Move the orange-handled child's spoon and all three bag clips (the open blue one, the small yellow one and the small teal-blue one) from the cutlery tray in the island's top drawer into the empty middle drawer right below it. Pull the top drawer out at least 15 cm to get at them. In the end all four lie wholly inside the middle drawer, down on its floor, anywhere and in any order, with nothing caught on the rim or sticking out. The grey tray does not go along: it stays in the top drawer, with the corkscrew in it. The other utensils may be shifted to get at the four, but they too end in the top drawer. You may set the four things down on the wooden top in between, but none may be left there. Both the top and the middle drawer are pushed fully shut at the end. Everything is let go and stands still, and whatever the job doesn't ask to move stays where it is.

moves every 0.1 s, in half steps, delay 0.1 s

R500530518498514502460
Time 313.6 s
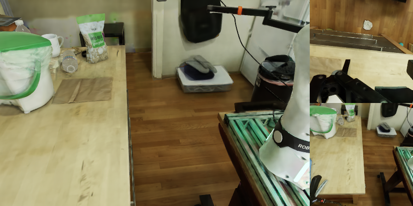C537 R500530390501600498523498403088e613470357

R503560534494528503460
R503602560491550507460
R503632577487564509460
R505650583485572511465
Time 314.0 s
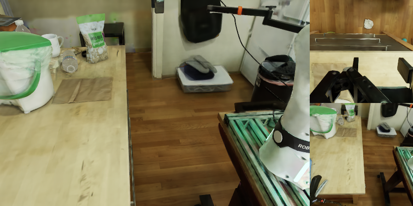C537 R500536394501600497513497401064e613470357

R507656583485576511474
R505656583485578513484
R503656581485580513493
R503654583485580511500
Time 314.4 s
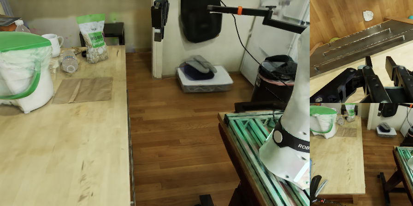C537 R501559407494599491477490403028e609469358

R502654587485580511500
R500654588485580509500
R500656592487580509500
R496656592487580507500
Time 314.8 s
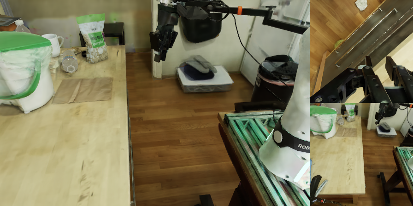C537 R502585421481597486439478424029e597468362

R494656592488580505500
R486658587490574505500
R480658587491568507500
R468664588495548512500
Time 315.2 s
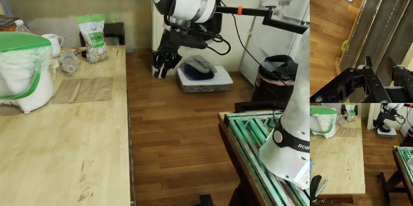C537 R502607431471595487415468457029e576472368

R458670587496530518500
R447676582496518522500
R437680577496514524500
R426680568494512528500
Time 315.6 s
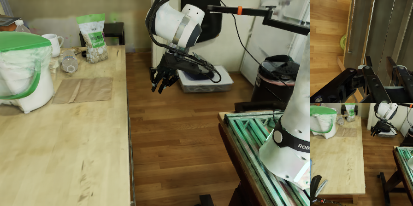C537 R499631440460591490412459475029e554484376

R416680561493512532500
R412678558493512534500
R412678558495512536500
R414674559495512536500
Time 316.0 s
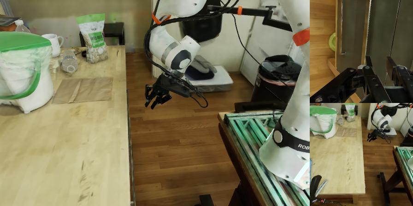C537 R490656445447584489417446484029e540504390

R417670557495512534500
R427646552497510530500
R433624548498510526500
R448578540500506520500
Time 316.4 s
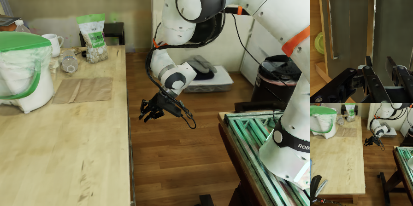C537 R482677449436576490424436490029e535525401

R461540531503504514500
R472512526503502510500
R476496520503502508500
R480490516501502506500
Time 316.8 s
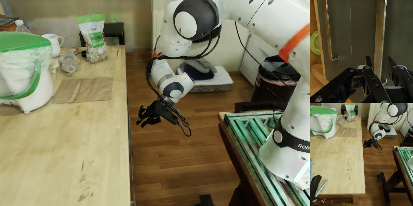C537 R478688452432573490428431492029e534537405

R485492513501502506500
R491496509
R495498506
hold
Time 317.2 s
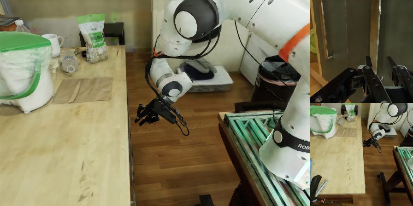C537 R476686454430571491429430492029e534537405

hold
hold
hold
hold
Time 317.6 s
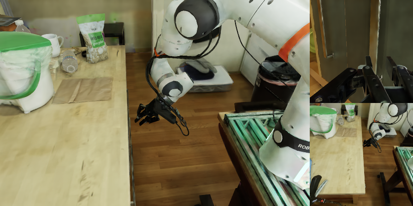C537 R476686454430571491430429492029e535538406

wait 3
R484518499
R468534497
R450554494
R440568493
R444570495
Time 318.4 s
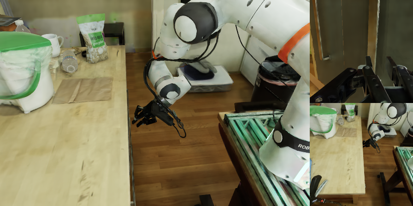C537 R471689453428569491431428491029e534542406

R452566500501502492500
R467546505501504492500
R481530510501504492500
R493516513501506494500
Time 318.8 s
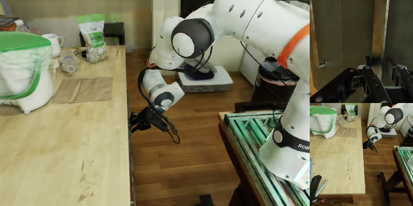C537 R464697452428569490432428490029e533551404

R499508512499506494500
R501506510499506494471
R503504510499506494471
R501504506501504494475
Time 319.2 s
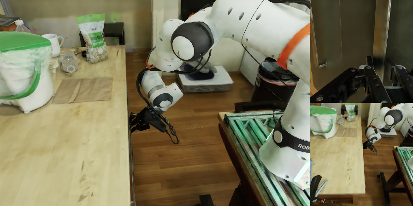C537 R463698452428569490431428491025e532553404

R502504502501502494481
R502504502501502494481
R502504502501502494481
R502504502
R502504502
R502504502
R502504502
R530504507501502492490
R557506509499502488490
R601506515499502484490
R643508519500502480490
R677508524500500476490
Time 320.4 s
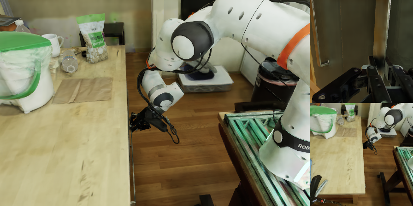C537 R466698453430571491430429492019e533551404

R697508526500500476490
R702508526500498476490
R701508524502498478490
R695508523502498478490
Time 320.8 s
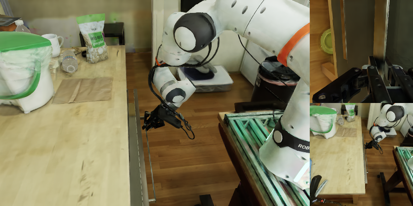C537 R487699456437577491424436492018e535546407

R685508521502498480490
R677508520502498480490
R671508517502498480490
R667508517502496480490
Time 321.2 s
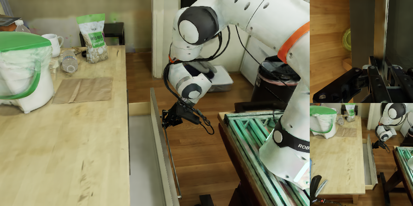C537 R511699459444582491418443492016e539542411

R665508517500496482490
R647508513499496484490
R629508512499498486490
R588506506501498492490
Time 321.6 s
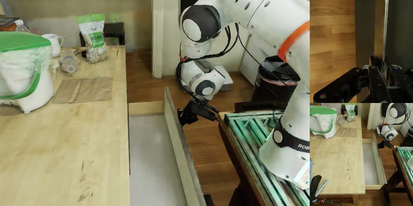C537 R531700461451587491414450491015e542541414

R548506500
R518504498
R500504496
R497504494
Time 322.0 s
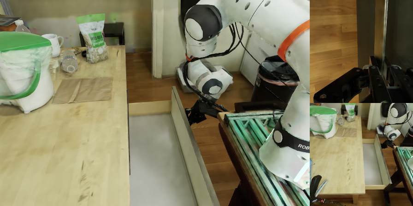C537 R542700463454589492412454492014e545541416

R497504494
R497504494
R497504494
R499504494498496502514
R499502494498496502508
R512474497498496502509
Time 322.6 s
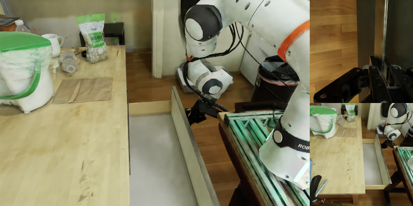C537 R542700463454589492412454492018e545540416

R528446499
R535404495499496488507
R533366489500498478507
R522322474502500456505
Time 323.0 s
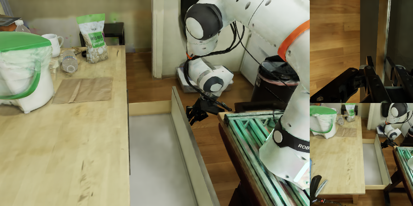C537 R545696465457590493411456490027e544537414

R508294459504500438500
R460300436502500456500
R419318420500502480500
R390356408497504514500
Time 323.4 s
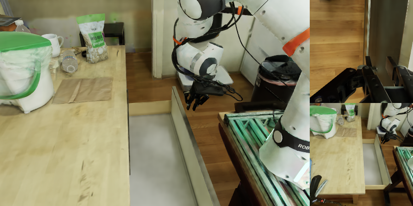C537 R542672467479598495403478487030e537519401

R383384411493504536500
R377398421490506549500
R364404426489504559500
R350404428490502563500
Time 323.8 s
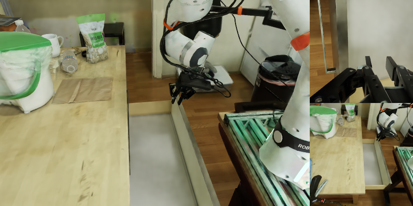C537 R521657457466594495407466489030e538504390

R344402430492500566500
R345404432492500566500
R349406432492500566500
R370434444495500552500
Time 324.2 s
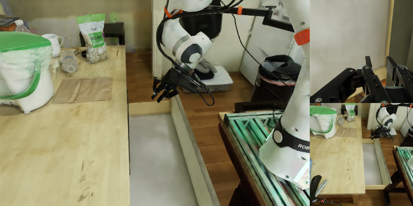C537 R495646450439579492422438491030e543498389

R392460454497500538500
R407498468498498524500
R412528476499498514500
R425544485499498508500
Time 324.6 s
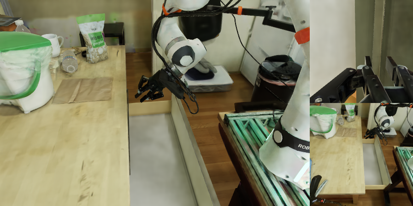C537 R479641444427567491433426493030e543498388

R439554491
R452552494
R458544496
R472528498
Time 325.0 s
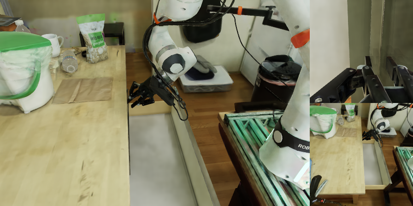C537 R468647442424565490436424494030e538505390

R484516499
R494506499
hold
hold
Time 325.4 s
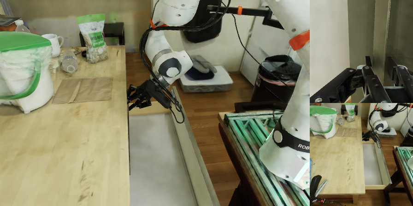C537 R465650442424565490436424493030e535508390

hold
R502500496
R502500496
R503500494
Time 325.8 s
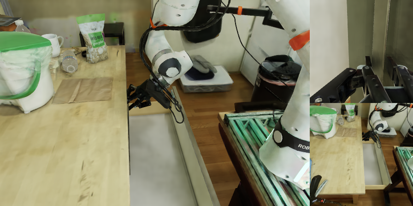C537 R465650442424564490436423493030e535509390

R505500494
R505500494
R504498496
R504498496
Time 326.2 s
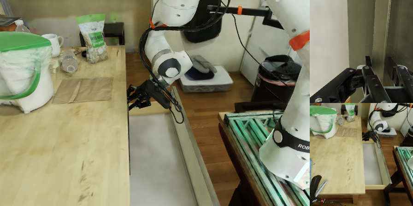C537 R465650442424565490436424492030e535509390

R504498498
R502496498
R502496500
R500494500
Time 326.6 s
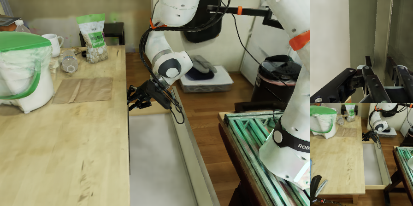C537 R465651441424565490436424492030e535508390

R500494500
R500494500
R500494500
R500496500
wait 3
R500500500500500500470
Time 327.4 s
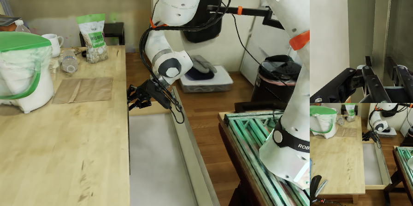C537 R465650441424565491436424493030e535508390

R500500500500500500470
R500500500500500500474
R498500500500500500481
R498500500500500500481
